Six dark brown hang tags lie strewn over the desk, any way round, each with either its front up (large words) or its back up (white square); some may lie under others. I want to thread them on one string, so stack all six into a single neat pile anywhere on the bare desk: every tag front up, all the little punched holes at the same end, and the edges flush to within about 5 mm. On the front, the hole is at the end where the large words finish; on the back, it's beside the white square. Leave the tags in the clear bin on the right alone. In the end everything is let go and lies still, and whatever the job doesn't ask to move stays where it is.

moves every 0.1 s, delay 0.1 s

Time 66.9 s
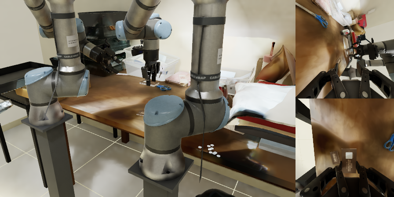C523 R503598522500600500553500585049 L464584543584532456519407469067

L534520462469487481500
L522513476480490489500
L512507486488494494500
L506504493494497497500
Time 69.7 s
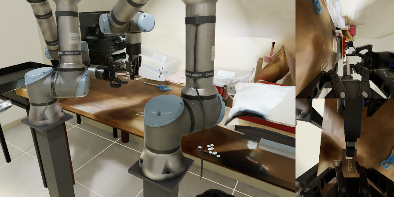C523 R482591528500600500538500593049 L474590532592500462500400500067

L500500500500500500460
hold
L500500500500500500460
L500500500500500500460
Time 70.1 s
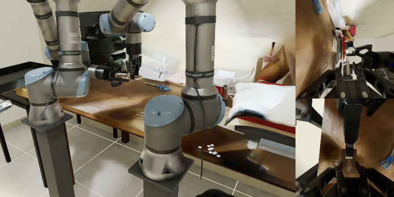C523 R482591528500600500538500593049 L474590532592500462500400500034

L500500500500500500473
L500500500500500500475
L500500500500500500483
L500500500500500500493
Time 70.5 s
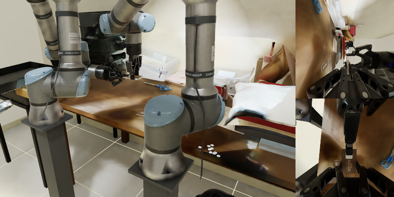C523 R482592528500600500538500593049 L474590532592500462500400500008

R499500500500500500529 L500500500500500500493
R500500500500500500529 L500500500500500500493
R500500500500500500529 L500500500520500491493
R500500500500500500529 L500500500541500481493
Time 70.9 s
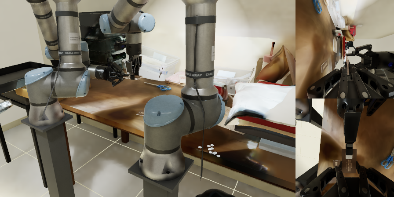C523 R482592528500600500538500593051 L474590532592500462500400499008

R500500500500500500525 L500500500560500473493
R500500500500500500510 L500500500573500468493
R500501500 L500500500569500470493
R500502500 L500500500561500473493
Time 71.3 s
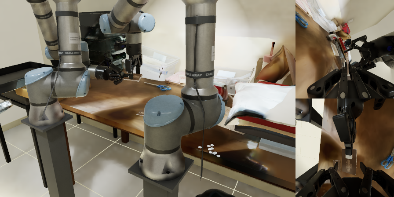C523 R482592528500600500538500593078 L474590532592500462482411458008

R500503500 L500500500552500477493
R500504500 L500500499546500479493
R500503500 L500500499535500484493
R500503500 L500500499544500480493
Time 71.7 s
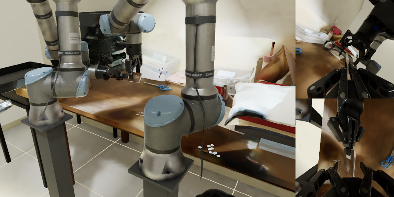C523 R482592528500600500538500593078 L474590532592500462468446422007

R500503500 L500501500555500476493
R500502500 L500501500567500470493
L500501500576500467493
L500501500581500464493
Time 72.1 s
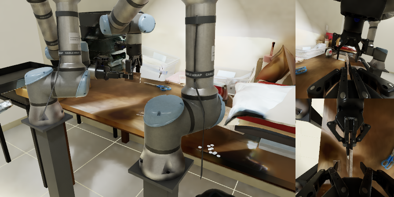C523 R482592528500600500538500593078 L474590532592500462462490408007

L500500500583500463493
L500500500585500463493
L500500500587500462493
L500500500589500461493
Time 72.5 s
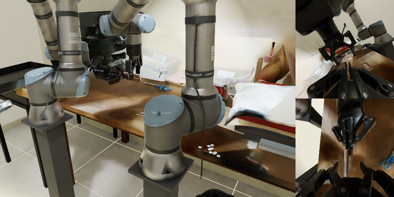C523 R482593528500600500538500593078 L474590532592500462469558425007

L500500500591500460493
L500500500572500468493
L500500500553500476493
L500500500535500485493
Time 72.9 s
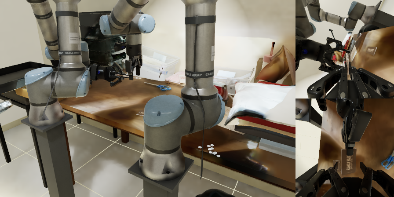C523 R482593528500600500538500593078 L474590532592500462490597476007

L500500500519500492493
L500500500509500496493
L500500500504500498493
hold
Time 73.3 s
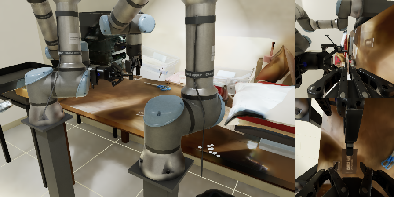C523 R482593528500600500538500593078 L474590532592500462499600499007

hold
hold
hold
hold
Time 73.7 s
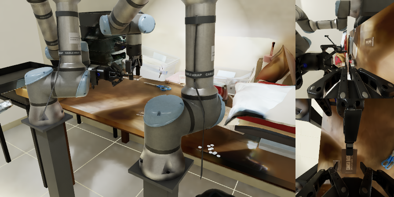C523 R482593528500600500538500593078 L474590532592500462500600501007

R500500500500500500462
R499500500500500500462
R499500500500500500462
R500500500
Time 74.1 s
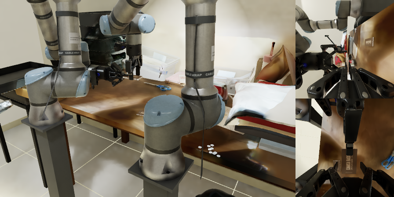C523 R482593528500600500538500593074 L474590532592500462500600500007

R500500500500500500470
R500500501500500500485
R500500500500500500491
R500500500500500500491
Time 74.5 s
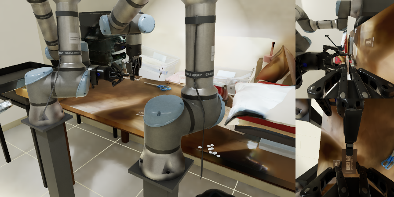C523 R482593528500600500538500593049 L474590532592500462500600499007

R500500500500500500491
hold
L500500500500500500540
L500500500500500500540
L500500500500500500540
L500500500500500500540
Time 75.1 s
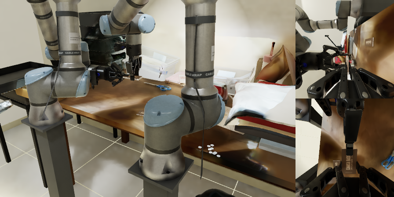C523 R482593528500600500538500593049 L474590532592500462500600500013

L500500500500500500540
L500500500500500500535
L500500500500500500521
L500500500500500500519
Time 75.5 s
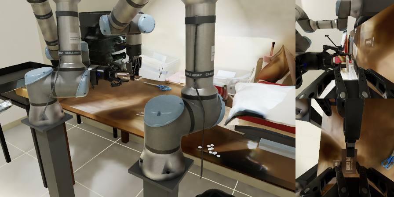C523 R482593528500600500538500593049 L474590532592500462500600500051

L500500500500500500511
hold
hold
hold
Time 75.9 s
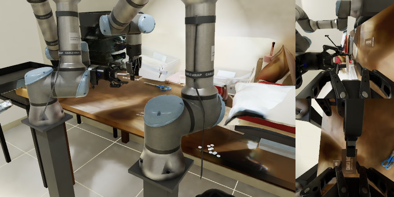C523 R482593528500600500538500593049 L474590532592500462500600500067

R513500495
R538500485
R550500478
R544499480
R531499485
R518499491
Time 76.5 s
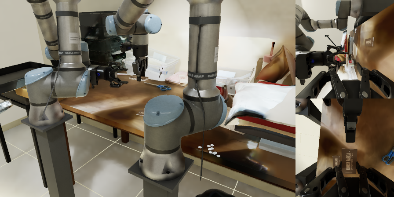C523 R491593525500600500538500593049 L474590532592500462500600500067

R509500495
R504500498
hold
R498500501
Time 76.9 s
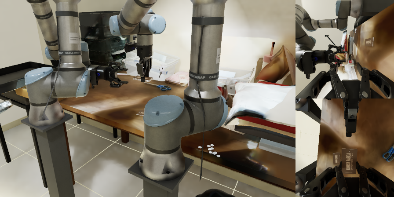C523 R496593523500600500538500593049 L474590532592500462500600500067

R497500502
R497500502
R497500502
R497500502
R498500501
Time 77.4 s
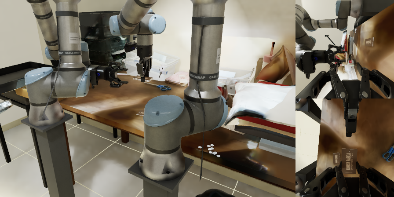C523 R495592523500600500538500593049 L474590532592500462500600500067

hold
hold
hold
hold
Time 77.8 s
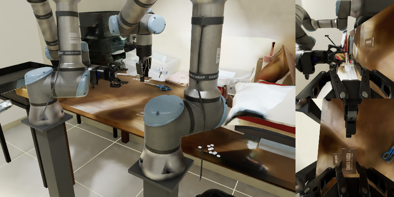C523 R495592523500600500538500593049 L474590532592500462500600500067

hold
R504508495
R510526482
R519551463500498500490
R528572443
R535582427500496500490
R537581421500496500490
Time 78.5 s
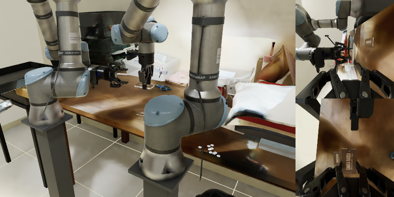C523 R499603516500600499537500593049 L474590532592500462500600500067

R532565431500496500490
R523544450
R514525469
R508512483
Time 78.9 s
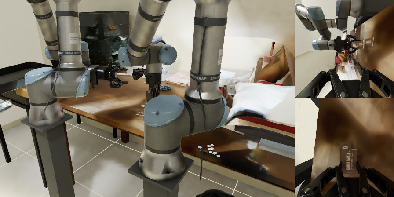C523 R506620500500600499534501594049 L474590532592500462500600500067

R504505492
R502502496
hold
hold
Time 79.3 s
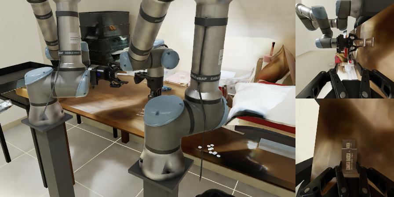C523 R508622497500600499533501594049 L474590532592500462500600500067

hold
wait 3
R495502503
R489504505
R484507507
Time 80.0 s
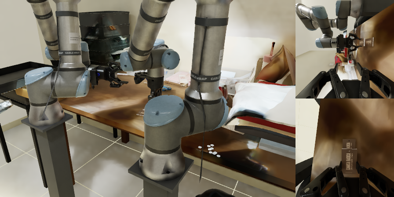C523 R508622497500600500533500594049 L474590532592500462500600500067

R481509508
R479510509
R479510509
R484511507
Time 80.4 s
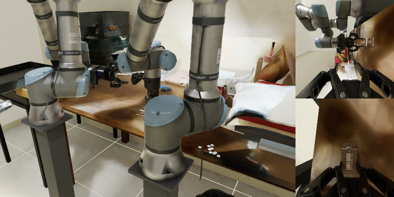C523 R504624498500600500533500594049 L474590532592500462500600500067

R488511505
R493509503
R496507502
R498505501
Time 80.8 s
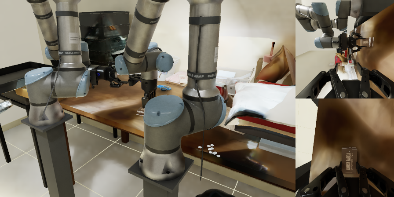C523 R501626499500600500533500594049 L474590532592500462500600500067

R499504500
R499503500500500500514
R499502499500500500510
R499502499500500500510
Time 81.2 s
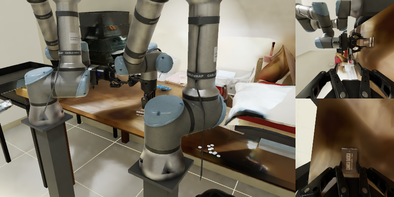C523 R500627500500600500533500594049 L474590532592500462500600500067

R500501499500500500510
R500495499500500500509
R500488500
R500482500
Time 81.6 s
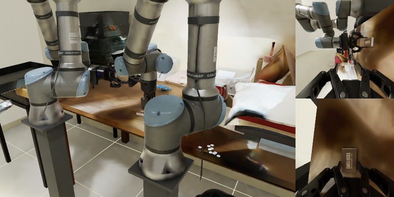C523 R500627499500600500533500594059 L474590532592500462500600500067

R500477501
R499474502
R500474502
R499473502
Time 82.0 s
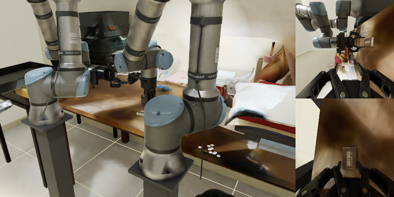C523 R500623499500600499533501594059 L474590532592500462500600500067

R500473502
R500472502
R500472502
R500472502
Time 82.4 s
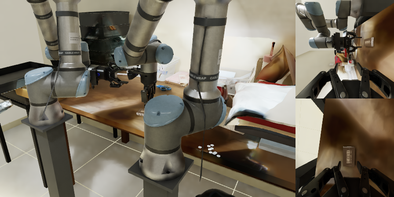C523 R500617499500600499533501594059 L474590532592500462500600500067

R500473502
R500479501
R500484501
R500490501
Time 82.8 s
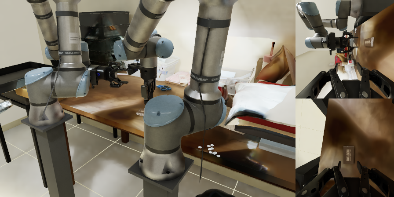C523 R500612499500600499533501594059 L474590532592500462500600500067

R500493502
R499495502
R499496502
R500496501
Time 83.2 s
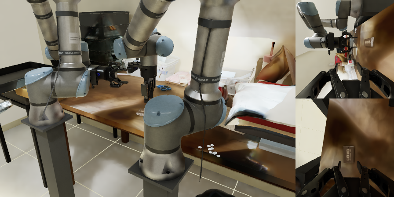C523 R500610499500600499533500594059 L474590532592500462500600500067

R500497501
hold
hold
hold
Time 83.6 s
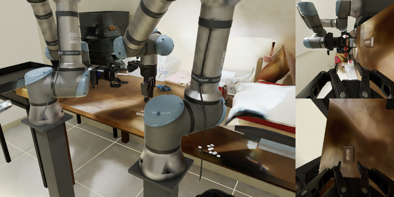C523 R500609500500600500533500594059 L474590532592500462500600500067

hold
hold
hold
hold
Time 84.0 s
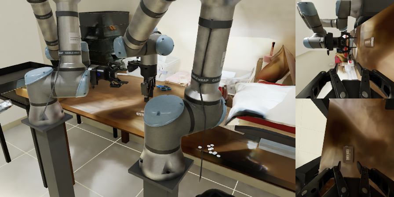C523 R500609500500600500533500594059 L474590532592500462500600500067

hold
hold
hold
hold
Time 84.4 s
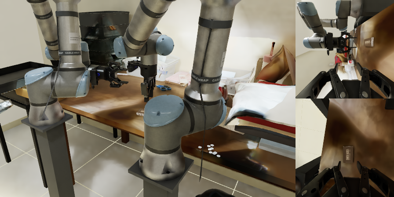C523 R500609500500600500533500594059 L474590532592500462500600500067

hold
hold
hold
hold
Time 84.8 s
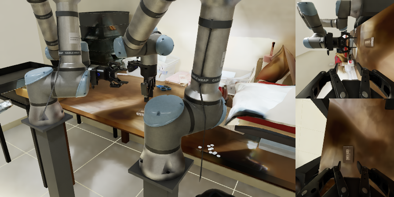C523 R500609500500600500533500594059 L474590532592500462500600500067

done
